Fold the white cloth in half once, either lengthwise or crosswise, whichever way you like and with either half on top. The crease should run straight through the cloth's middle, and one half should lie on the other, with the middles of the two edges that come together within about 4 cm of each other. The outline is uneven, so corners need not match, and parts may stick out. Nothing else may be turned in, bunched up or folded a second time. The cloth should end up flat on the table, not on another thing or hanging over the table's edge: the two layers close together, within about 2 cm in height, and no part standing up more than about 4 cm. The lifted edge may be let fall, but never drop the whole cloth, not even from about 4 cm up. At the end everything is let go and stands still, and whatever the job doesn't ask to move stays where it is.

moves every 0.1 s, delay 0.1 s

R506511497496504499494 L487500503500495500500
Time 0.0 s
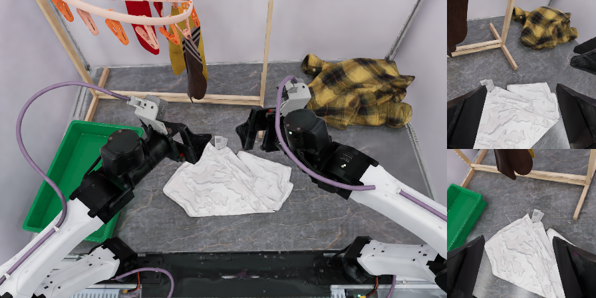C560 R512664363455532583587536533085 L477661359558513580579471447084

R512522494491508497494 L474500506500491500500
R523540491484514495486 L455500511500484500500
R531553488480519493490 L440499515500478500500
R536563485477522491484 L433500516500476500500
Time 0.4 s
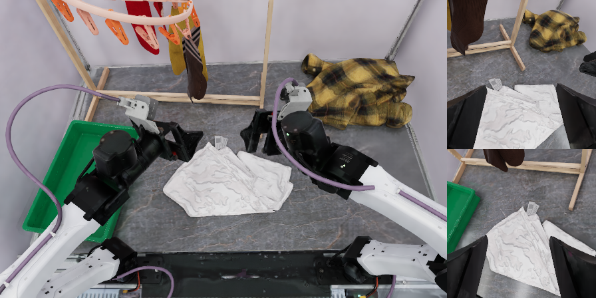C560 R515670362461540583590536525074 L469661361551512585584471454084

R538567484475524490490 L432503516499475501500
R537567484475525490483 L433505516498475501500
R537568484475526490489 L435505515498476501500
R538569484475526490483 L436505514498477500500
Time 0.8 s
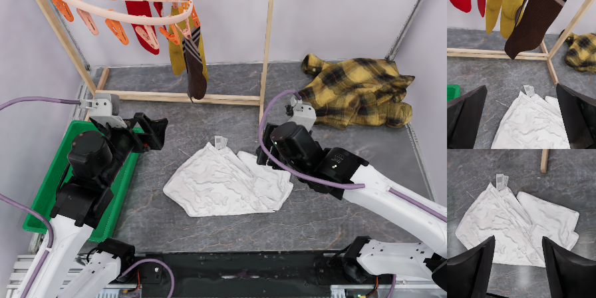C560 R523689357480562576595532499055 L446660366524511596594471480084

R538568485475526489490 L436503514499477500500
R537567486476527489492 L437502514499478500500
R533567486476526489500 L439502515500479500500
R527561486478523491500 L445499515501481500500
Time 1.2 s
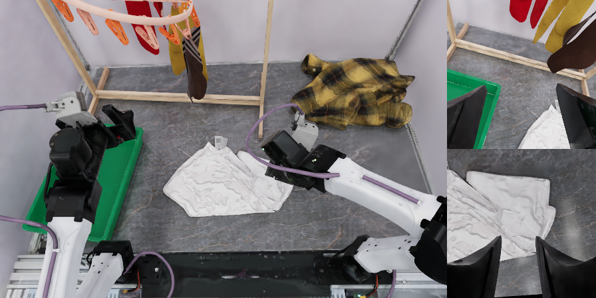C560 R532709354503581559594518471042 L424661370496513599595471507084

R521554488480521492500 L451495515502483500500
R514540490485516495500 L463490512504488500500
R509530492488513496500 L471487510505490501500
R507516493493508497500 L483481506507494502500
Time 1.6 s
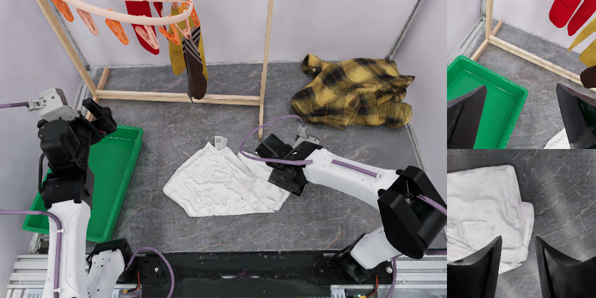C560 R537726351519589540588503452041 L410666374479519596592471526084

R506508495496505498500 L491480504507497502500
R505502496498503498500 L494481503506498501500
R506501496498502498500 L495483502505498501500
R506501496498502498500 L495483502505498501500
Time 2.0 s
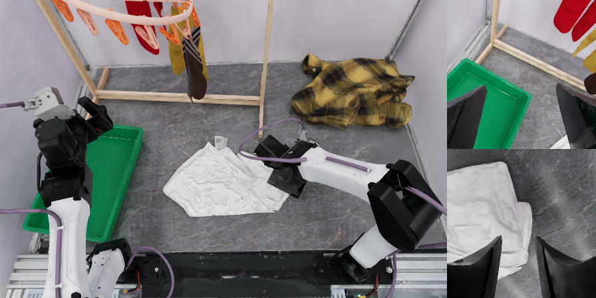C560 R537728351521591536585501448041 L408665375477517596592471527084

R506501496498502497500 L496483502505499501500
R506501496498502497500 L496483502505499501500
R505500497 L497485502504499501500
R503500499 L499489501503500501500
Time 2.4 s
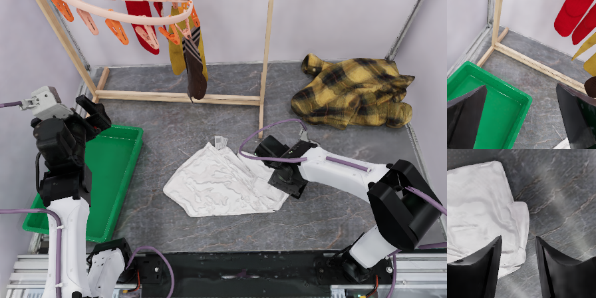C560 R538729350522591535585500447041 L407663375476515596592471528084

L500495501
R500499502
R499498503
R499498504
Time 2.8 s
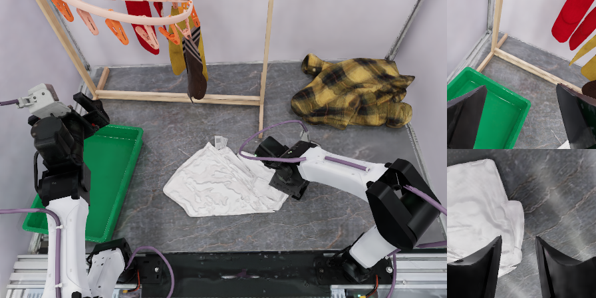C560 R539729349524591533584498446041 L406661376476513596592471527084

R499497504
R499498503
R499498503
R500499502
R500499502
hold
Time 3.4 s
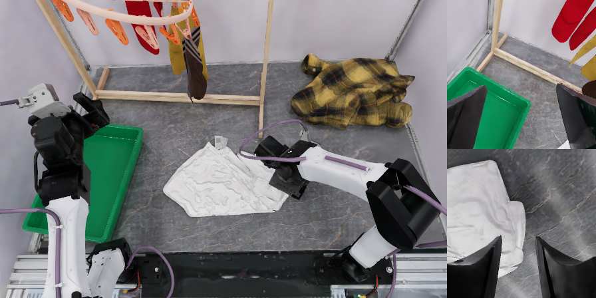C560 R538729350524591534584498446041 L406661376476513596592471527084

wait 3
R499507501
R499515502
R499520502
R500524501
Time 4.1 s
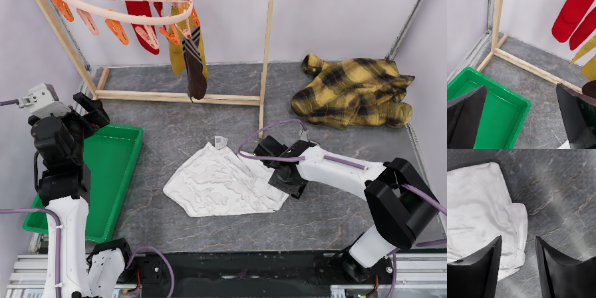C560 R538730351524591534584499446041 L406661376476513596592471527084

R503521498
R503517497
R503511497500500500460
R504510496500500500460
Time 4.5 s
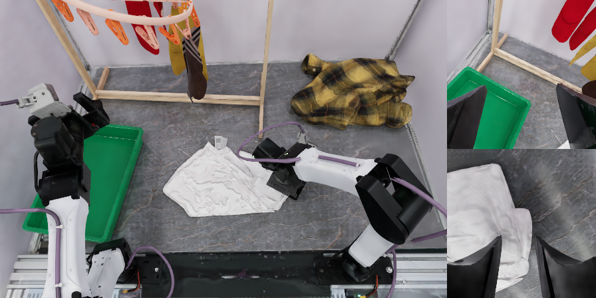C560 R537733352523591535584499446034 L406661376476513596592471527084

R505510494499500499473
R504510493498500500492
R504509493498500500492
R504509493498500500492
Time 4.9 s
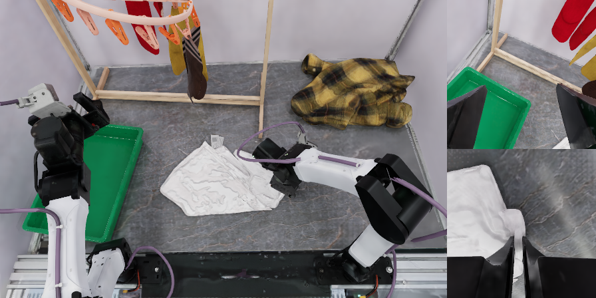C560 R537734352523590536584500446009 L406661376476513596592471527084

R504493494500499498492
R505476494502499497492
R505477494502499497492
R504479496503500497492
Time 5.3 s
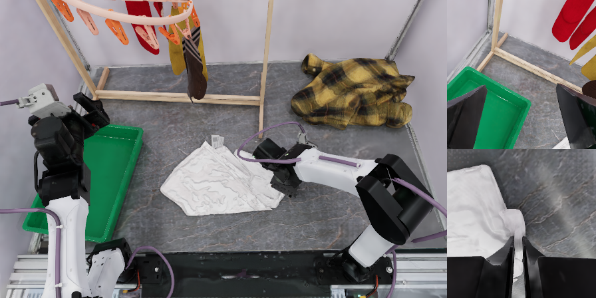C560 R538733352524590536584499446009 L406661376476513596592471527084

R501485497
R500490497
R499491499
R499491499
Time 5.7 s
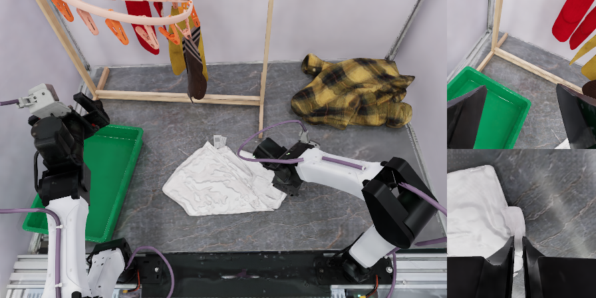C560 R539730351526589537584498445009 L406661376476513596592471527084

R498492500
R498493500
R499496500
hold
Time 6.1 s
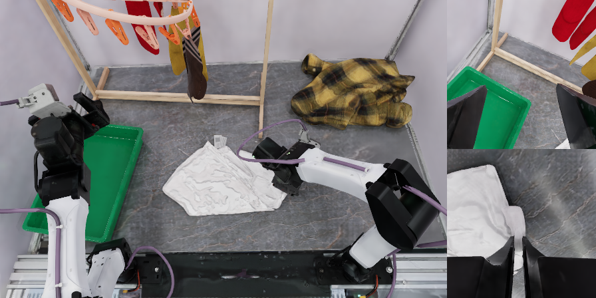C560 R539728351526589538584499446009 L406661376476513596592471527084

hold
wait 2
R498492500502499499492
R496483499504498497492
R491468500508497495492
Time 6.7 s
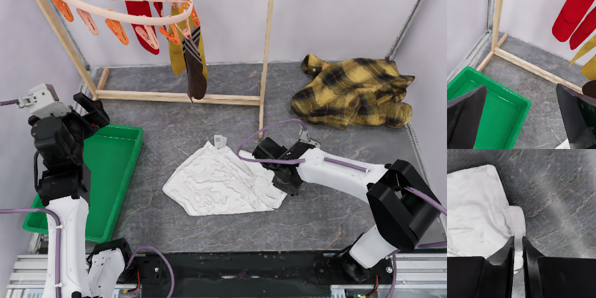C560 R538727351526588539584499446009 L406661376476513596592471527084

R486457501511496494492
R480450501512495492492
R477448500513494491492
R473451501513493490492
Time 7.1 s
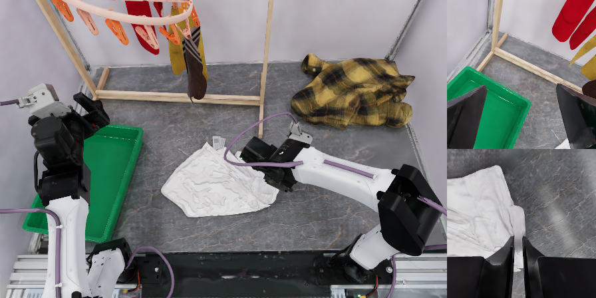C560 R531713351526582551588503452009 L406661376476513596592471527084

R471459502512492488492
R467469504510491487492
R462474506510489488492
R456479508509486491492
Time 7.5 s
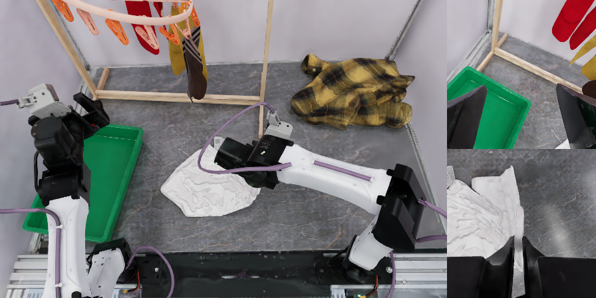C560 R517698352522573564592505462009 L406661376476513596592471527084

R452482509509483493492
R447490511507481495492
R441496512505479496492
R435505514503477498492
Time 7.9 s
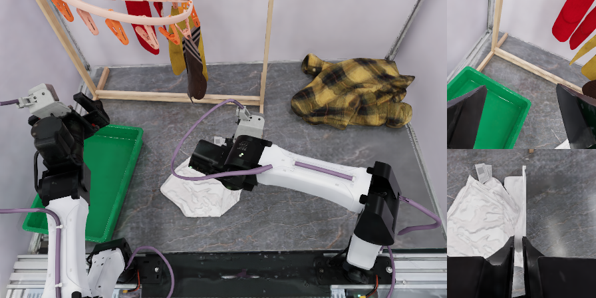C560 R503690353513567573597505478009 L406661376476513596592471527084

R431510515501476500492
R429519514498476501492
R426525513495475503492
R425534511491476503492
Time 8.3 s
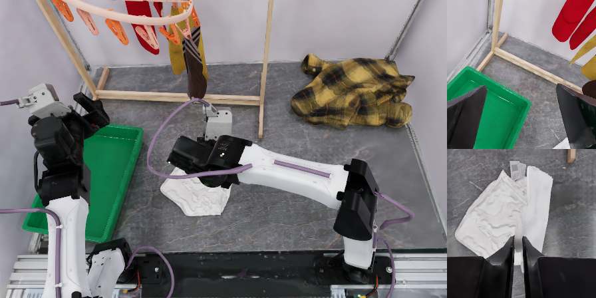C560 R486691357499566575600504497009 L406661376476513596592471527084

R428541510488477503492
R433548510486479503492
R440554509484480502492
R450559509482483501492
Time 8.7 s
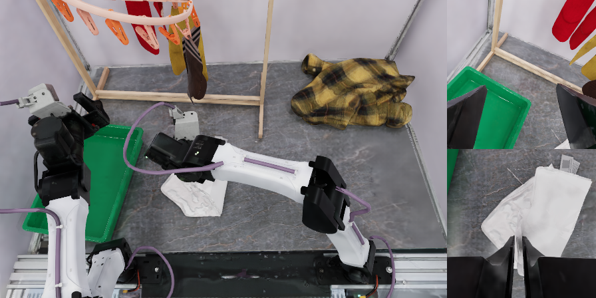C560 R466701359484572568598507516009 L406661376476513596592471527084

R457561508481485500492
R467559506482488499492
R476556504483489498492
R485549501485492498492
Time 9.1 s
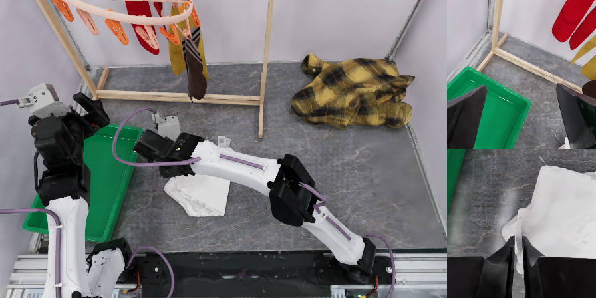C560 R454716362478581554596510525009 L406661376476513596592471527084

R489543501486493498492
R494531500489495499492
R497523500492496499492
R499517499494497500492
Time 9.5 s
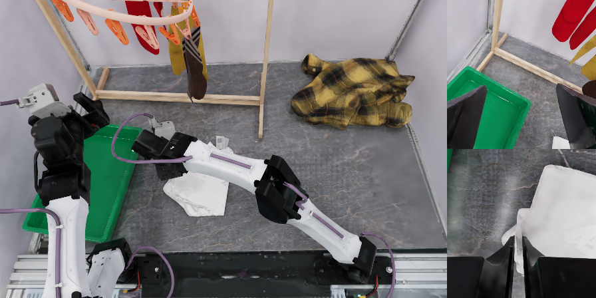C560 R451725362477586546595510528009 L406661376476513596592471527084

R499513500495497500492
R498513500496497500492
R498513501496497500492
R498512501497498500492
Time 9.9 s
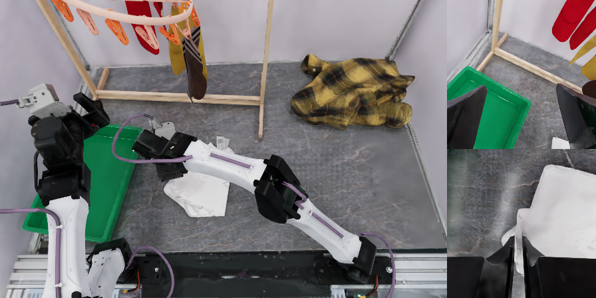C560 R451726361477587544595511529009 L406661376476513596592471527084

R499510502
R499505502
R498500502
R498498502
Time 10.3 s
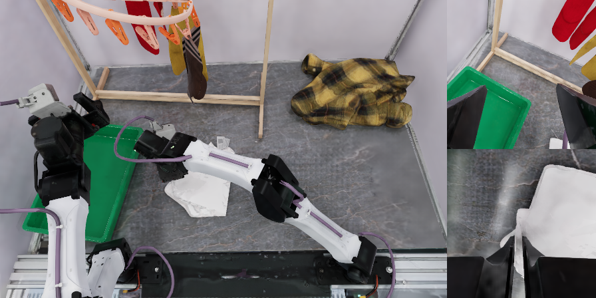C560 R451729361477589540595511530009 L406661376476513596592471527084

R498498502
R498498502
R498498502
R498498502
R498498502
R499499501
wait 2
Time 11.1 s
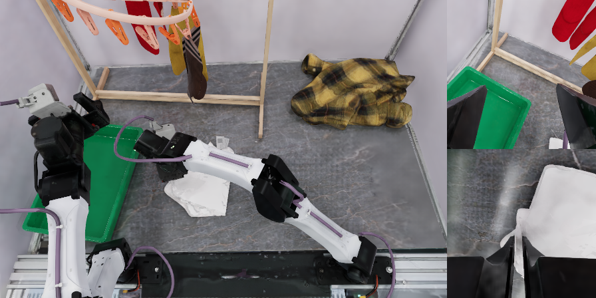C560 R451729362476588541595511531009 L406661376476513596592471527084

hold
hold
hold
R502500499500500499528
R502501499499500499528
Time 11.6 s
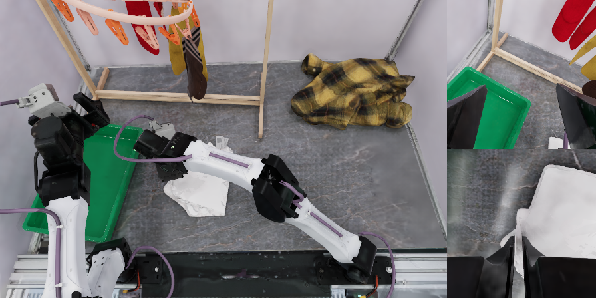C560 R450729362476588541594512531010 L406661376476513596592471527084

R504484499499500499525
R505467499
R514447497
R526440495
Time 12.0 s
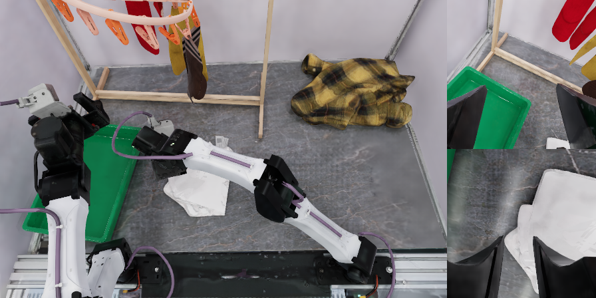C560 R449722363473587542594514531035 L406661376476513596592471527084

R547448489497500494500
R559442487497500494500
R546444489
R539442492
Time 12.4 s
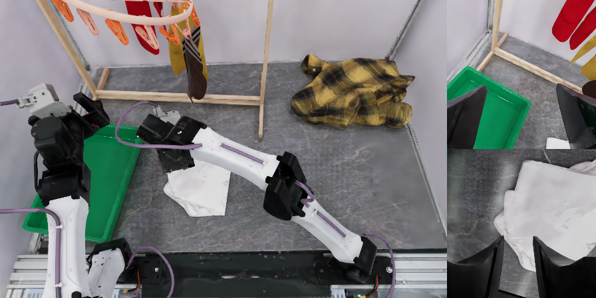C560 R457714361479589540595509530035 L406661376476513596592471527084

R536455491
R532479490497498498500
R520487491497498498500
R510491493498498500500
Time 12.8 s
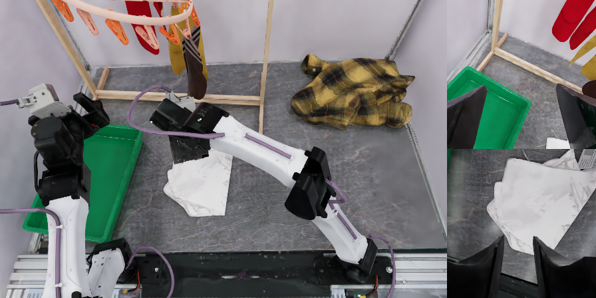C560 R468698361477587543595511529035 L406661376476513596592471527084

R507494491497498500500
R506495491497498500500
R505492492498498501500
R505491493
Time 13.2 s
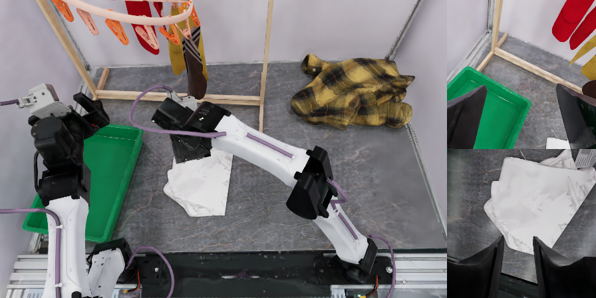C560 R469698361478588542595510529035 L406661376476513596592471527084

R504492494
R502495496
R501500498
R501504500
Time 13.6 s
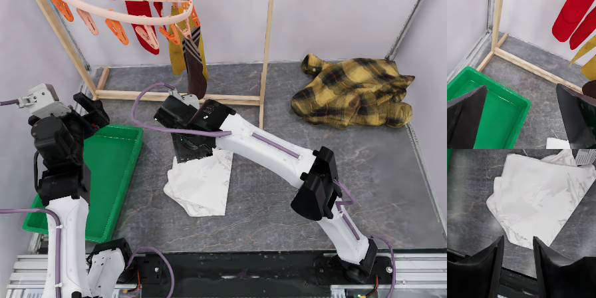C560 R470695359475588541594512530035 L406661376476513596592471527084

R500504500
R500503500
R500503500
R500503501
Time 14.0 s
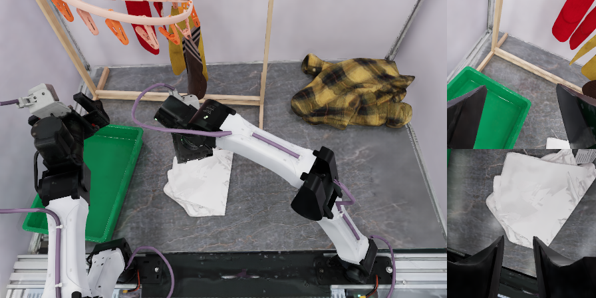C560 R470695359476588541594512530035 L406661376476513596592471527084

R500503501
R500502501
R499502501
R499502500
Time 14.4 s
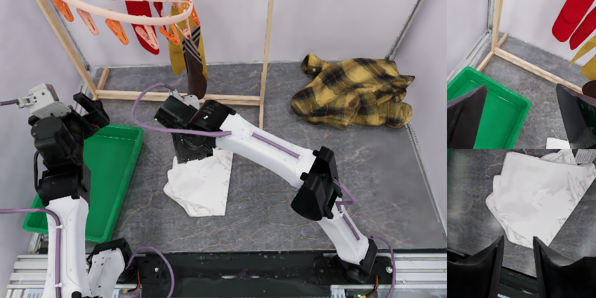C560 R470695359476588541594512530035 L406661376476513596592471527084

R499502500
R500502501
R500502501
R500502501
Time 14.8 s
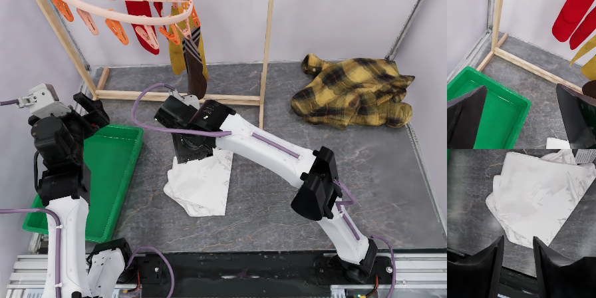C560 R470695359476588541594512530035 L406661376476513596592471527084

R499502500
R500502501
R500502501
R500502501
R499502500
R499502500
R500502501
R500502501
R500502501
done
